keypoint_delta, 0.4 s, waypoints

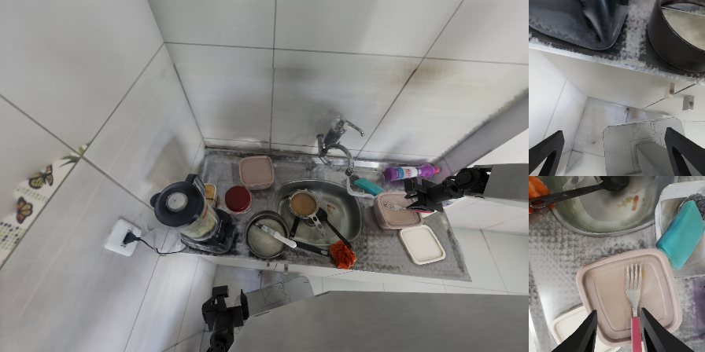R 538 700 281, -26 96 9, 24 -2 97, 39. L -125 778 -19, -8 76 64, 99 -1 13, 89. Base. Head -15 60. Camera 1035, 0 87 49, 100 0 0

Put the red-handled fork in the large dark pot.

R542501516499500495501499504 L500501500499500500499500500 B500500500 E500501
